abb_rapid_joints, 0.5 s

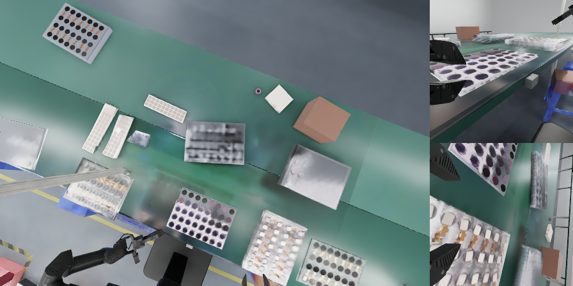R joints 43 -7 -63 -139 -15 38 69, 262 -456 156, 75 30 -58, 37 -93 0, 108. L joints 9 105 -65 -138 -46 16 33, 210 197 69, 57 -72 -40, -25 32 -91, 29. Camera 844 51 1307, 7 3 -100, 38 -92 0
T_ROB_R: MoveAbsJ [43.2,-7.3,-62.8,-139.1,-14.7,38.2,68.6], vmax, fine, tool0;
T_ROB_R: g_MoveTo 107.8;
T_ROB_L: MoveAbsJ [8.9,105.4,-64.9,-137.8,-46.5,15.7,32.8], vmax, fine, tool0;
T_ROB_L: g_MoveTo 29.0;

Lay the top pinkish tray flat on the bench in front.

Stop;
